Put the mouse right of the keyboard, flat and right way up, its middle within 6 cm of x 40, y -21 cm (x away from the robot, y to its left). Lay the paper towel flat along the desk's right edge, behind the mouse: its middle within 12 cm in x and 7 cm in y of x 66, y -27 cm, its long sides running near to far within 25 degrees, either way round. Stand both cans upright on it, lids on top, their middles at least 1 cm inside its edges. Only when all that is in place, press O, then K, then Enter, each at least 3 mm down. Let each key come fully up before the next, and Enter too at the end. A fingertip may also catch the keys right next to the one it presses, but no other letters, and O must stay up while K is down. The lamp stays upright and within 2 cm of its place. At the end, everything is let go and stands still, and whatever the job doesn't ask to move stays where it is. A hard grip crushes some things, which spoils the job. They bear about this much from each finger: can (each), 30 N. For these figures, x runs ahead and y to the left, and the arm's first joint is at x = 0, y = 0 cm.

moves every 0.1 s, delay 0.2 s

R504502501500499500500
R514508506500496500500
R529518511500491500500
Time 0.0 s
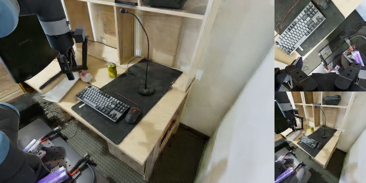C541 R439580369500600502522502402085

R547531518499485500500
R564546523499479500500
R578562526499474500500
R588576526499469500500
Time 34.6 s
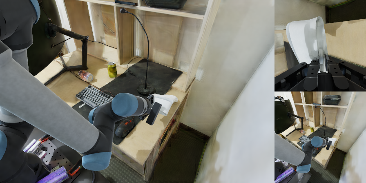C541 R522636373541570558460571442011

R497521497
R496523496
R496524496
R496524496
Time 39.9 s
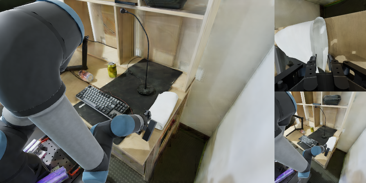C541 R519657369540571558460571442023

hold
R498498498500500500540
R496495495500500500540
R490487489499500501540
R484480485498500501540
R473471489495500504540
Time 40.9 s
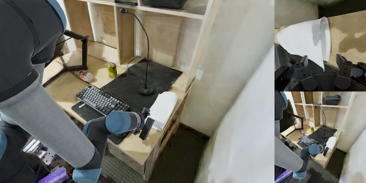C541 R513649366538574555457567439067

R440455527480501515507
R448463524483500513500
R458470519486500510500
R472480513490500506500
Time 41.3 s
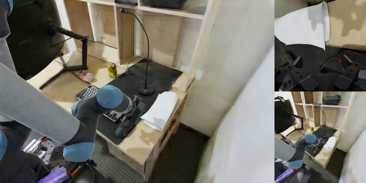C541 R500638371529586542450551430085

R483488508494500504500
R491494504497500502500
R495497502
R498499501
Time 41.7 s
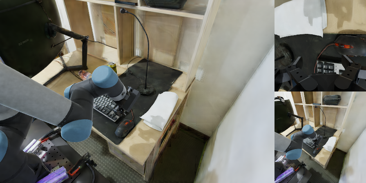C541 R493634374525590535448543426084

hold
hold
hold
hold
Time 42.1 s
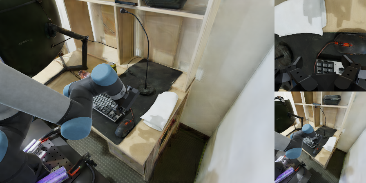C541 R493633375524591535447542426084

R501500503
R505499511499500502500
R509498525498500504500
R514496543497500507500
R516495562496500509500
R516494582495500511500
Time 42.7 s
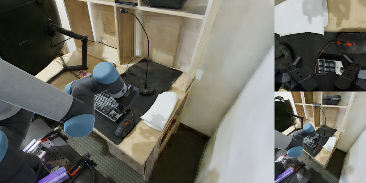C541 R494632378523591534447541426084

R511494601493499513500
R503494619491499513500
R491494633490499513500
R489496606491500510500
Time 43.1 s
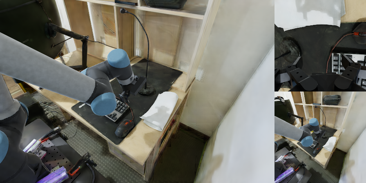C541 R498630399514594530443532424084

R477497613490500509500
R464498618489500508500
R448499629487499507500
R454500603490499506500
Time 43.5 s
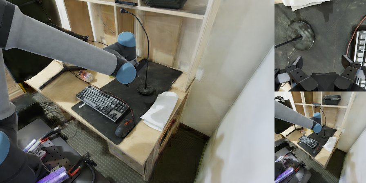C541 R494628431505598521441520422084

R442501604489499505500
R432501601489499503500
R422502601488499502500
R436502578490499501500
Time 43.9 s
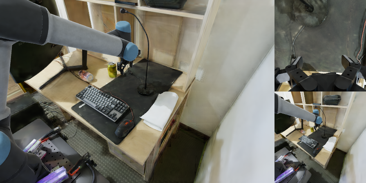C541 R483628454501599513441511420084

R434503571491499501500
R437504561492500500500
R441504552493500500500
R451504540494500500500
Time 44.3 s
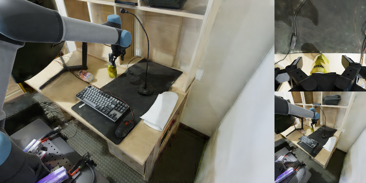C541 R466627474500600505442504419084

R466504526496500500500
R480504515
R490505508
R496505503
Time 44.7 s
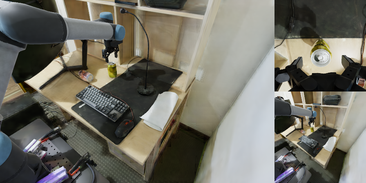C541 R455627484500600501442501419084

R498505501
R499504500
R500504500
R500503500
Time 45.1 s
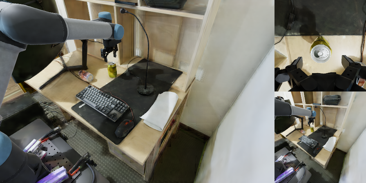C541 R454628485500600500442500419084

hold
hold
hold
hold
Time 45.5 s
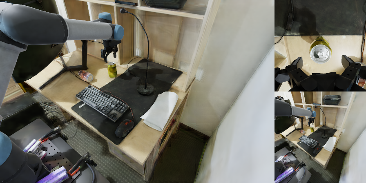C541 R454629485500600500442500419084

hold
R501501500500505500500
R501503500500510500500
R501507501500516500500
R502509501500521500500
R502512501500522500500
R501514500500521500500
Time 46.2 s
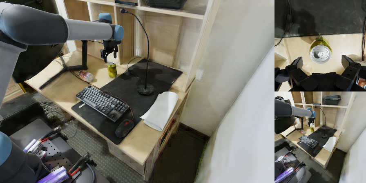C541 R454629485500600500435500424084

R501515500500519500500
R501515499500514500500
R501514499499509500500
R501513498499505500500
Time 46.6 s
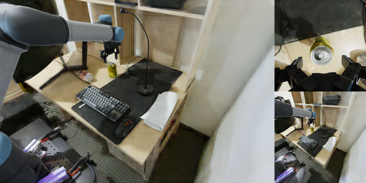C541 R454632485500600500423500437084

R500512498
R500511498
R500511498
R500510499
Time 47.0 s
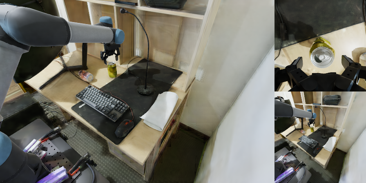C541 R455634485500600500420500440084

R500510499
R500509499
R500508498
R499507498
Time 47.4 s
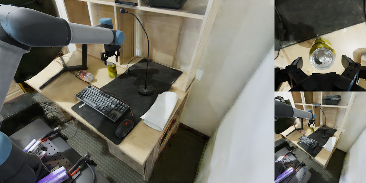C541 R455636485500600500420500440084

R499507498
R499507498
R500507498
R500507499
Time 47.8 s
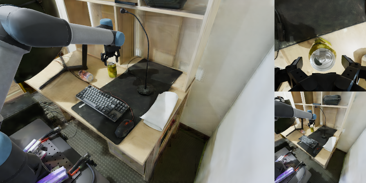C541 R455637485500600500420500440084

R500507499
R500507499
R500507498
R499507498
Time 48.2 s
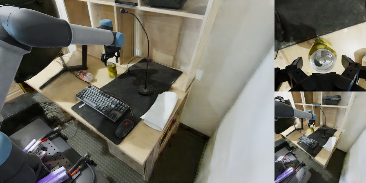C541 R455639485500600500420500440084

R499506498
R499505498
R500504498
R500504499
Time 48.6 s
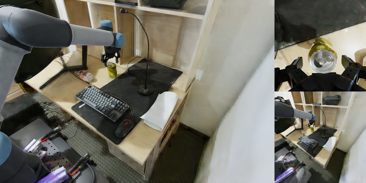C541 R455639485500600500420500440084

R500503499
R500502499
hold
hold
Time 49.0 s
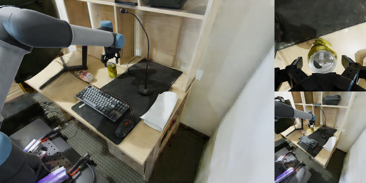C541 R454640485500600500420500440084

hold
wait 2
R500499500500501500477
R500499500500501500477
R500499500500501500477
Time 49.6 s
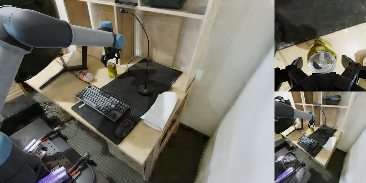C541 R454640485500600499420500440084

hold
R500499500500500500485
hold
hold
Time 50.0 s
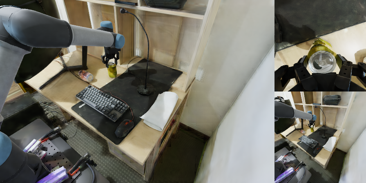C541 R454640485500600499419500441062

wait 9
R500495500
R500490500
R501478492501499500500
R501466485501498500500
R503455469501495500500
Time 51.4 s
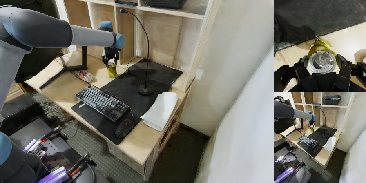C541 R454640484500600499420499440062

R503450454501493500500
R503447441501491500500
R503445432501490500500
R503445427500489500500
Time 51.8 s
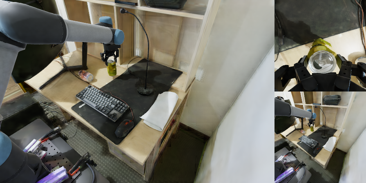C541 R455630476500600499422499437062

R502457443500492500500
R502458442500491500500
R503457440500491500500
R503453434501490500500
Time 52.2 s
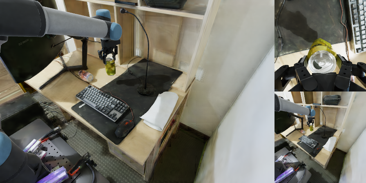C541 R456617459500600499428499430062

R504450428501490500500
R504448425501489500500
R502459442501492500500
R502460443500492500500
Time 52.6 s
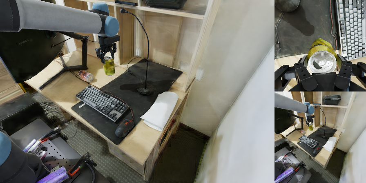C541 R457607445500600499433499425062

R502461444500492500500
R501465450500493500500
R501470457500493500500
R500479470501495500500
